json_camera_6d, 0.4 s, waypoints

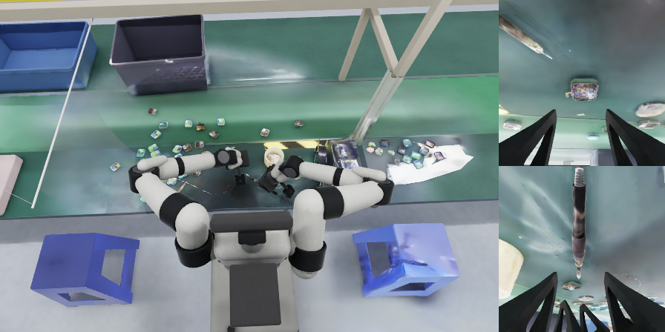R 64 67 1247, -34 21 92, -56 74 -38, 50. L -59 -20 1298, -6 8 100, -98 17 -7, 53. Camera 1202, -1 -46 -89
{"right": {"position": [0.064, 0.067, 1.247], "rotation": [0.756, 0.641, 0.132, -0.560, 0.738, -0.377], "gripper": 0.050}, "left": {"position": [-0.059, -0.020, 1.298], "rotation": [0.176, 0.982, -0.065, -0.983, 0.171, -0.073], "gripper": 0.053}}

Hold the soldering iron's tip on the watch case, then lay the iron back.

{"right": {"position": [0.065, 0.066, 1.247], "rotation": [0.752, 0.646, 0.132, -0.567, 0.736, -0.369], "gripper": 0.050}, "left": {"position": [-0.061, -0.020, 1.296], "rotation": [0.177, 0.982, -0.064, -0.982, 0.171, -0.083], "gripper": 0.055}}
